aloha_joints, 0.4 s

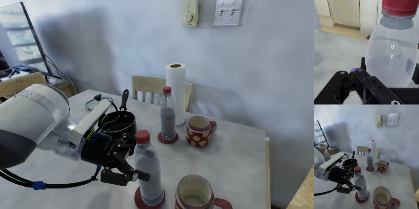R joints 36 31 -47 -138 -107 136 -12, 493 -287 136, 32 -90 -30, -94 -34 0, 64. Camera 283 -453 452, 74 47 -48, 50 -86 -7
[0.621, 0.549, -0.815, -2.404, -1.859, 2.373, -0.216, 0.73]

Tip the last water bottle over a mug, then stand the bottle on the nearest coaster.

[0.621, 0.541, -0.816, -2.410, -1.859, 2.373, -0.224, 0.27]
